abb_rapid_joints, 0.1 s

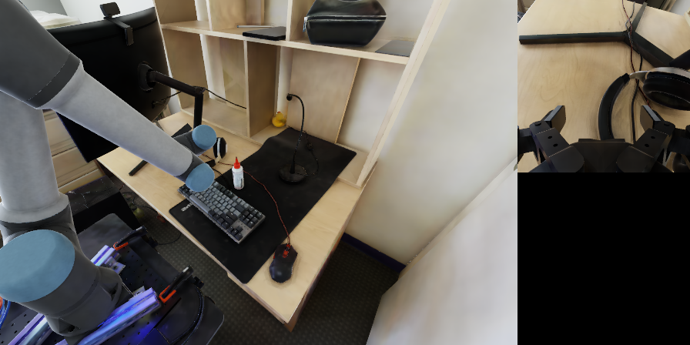R joints -192 -70 128 -147 -41 -109, 503 222 92, 14 74 -66, 98 1 22, 85. Camera 101 -463 630, 61 44 -66, 59 -81 0
MoveAbsJ [-191.8,-69.5,128.3,-147.5,-40.9,-108.7], vmax, fine, tool0;
g_MoveTo 85.0;

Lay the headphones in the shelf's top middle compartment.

MoveAbsJ [-193.8,-68.6,122.8,-133.8,-41.3,-121.0], vmax, fine, tool0;
